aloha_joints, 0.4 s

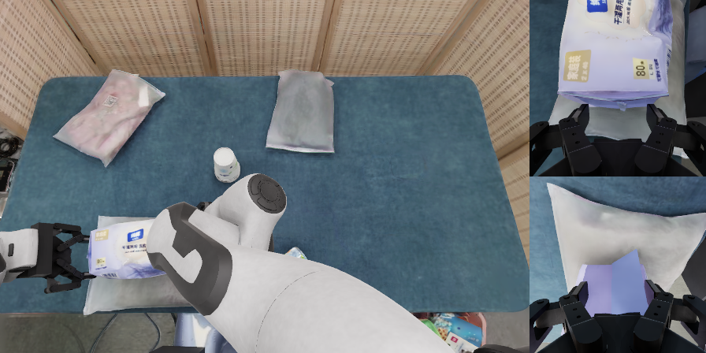R joints 42 13 4 -138 65 154 20, 342 154 107, -11 48 -87, -98 -22 0, 65. L joints 12 -6 26 -159 -36 136 100, 302 383 109, 12 -48 -87, -98 -22 -1, 65. Camera 230 3 851, 35 0 -94, 3 -100 1
[0.205, -0.099, 0.455, -2.775, -0.625, 2.368, 1.739, 0.76, 0.733, 0.227, 0.074, -2.404, 1.132, 2.687, 0.341, 0.76]

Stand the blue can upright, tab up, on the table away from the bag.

[0.281, -0.228, 0.503, -2.699, -0.406, 2.169, 1.616, 0.79, 0.683, 0.032, 0.012, -2.494, 0.954, 2.573, 0.455, 0.79]
